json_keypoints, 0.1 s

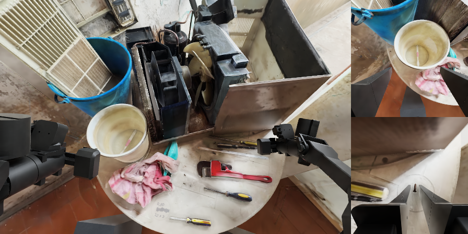R 434 -367 14, 43 7 -90, 16 -99 0, 14. L 264 287 294, 55 -5 -84, -9 -100 0, 85. Camera 158 24 728, 45 4 -89, 9 -100 0
{"right": {"points": [382.2, -375.8, 122.3, 430.8, -350.1, 14.3, 436.3, -383.5, 14.2]}, "left": {"points": [198.1, 293.8, 394.0, 258.6, 235.2, 293.7, 268.5, 339.7, 293.5]}}

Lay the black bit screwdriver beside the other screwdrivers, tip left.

{"right": {"points": [382.1, -375.8, 122.3, 430.8, -349.8, 14.3, 436.4, -383.8, 14.2]}, "left": {"points": [197.8, 293.9, 394.2, 258.3, 234.8, 293.9, 268.3, 340.3, 293.7]}}
